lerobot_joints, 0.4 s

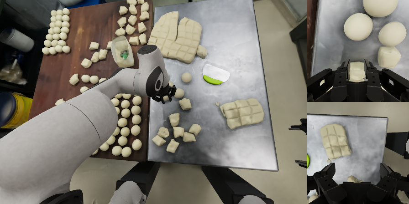R joints 1 -40 1 -153 1 114 44, 336 -293 319, 2 1 -100, -100 -3 -2, 85. L joints 1 30 -19 -109 -4 121 -81, 525 103 97, -32 -14 -94, 38 -93 1, 28. Camera 368 54 763, 21 18 -96, 4 -98 -17
{"right_j1.pos": 0.9, "right_j2.pos": -40.4, "right_j3.pos": 0.8, "right_j4.pos": -153.0, "right_j5.pos": 1.0, "right_j6.pos": 113.6, "right_j7.pos": 44.4, "right_grip.pos": 100, "left_j1.pos": 1.3, "left_j2.pos": 30.1, "left_j3.pos": -19.1, "left_j4.pos": -108.7, "left_j5.pos": -4.3, "left_j6.pos": 121.2, "left_j7.pos": -81.2, "left_grip.pos": 33}

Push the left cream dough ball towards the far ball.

{"right_j1.pos": 0.9, "right_j2.pos": -40.4, "right_j3.pos": 0.8, "right_j4.pos": -153.0, "right_j5.pos": 1.0, "right_j6.pos": 113.6, "right_j7.pos": 44.4, "right_grip.pos": 100, "left_j1.pos": 1.0, "left_j2.pos": 33.2, "left_j3.pos": -18.4, "left_j4.pos": -106.5, "left_j5.pos": -8.3, "left_j6.pos": 121.9, "left_j7.pos": -87.3, "left_grip.pos": 33}
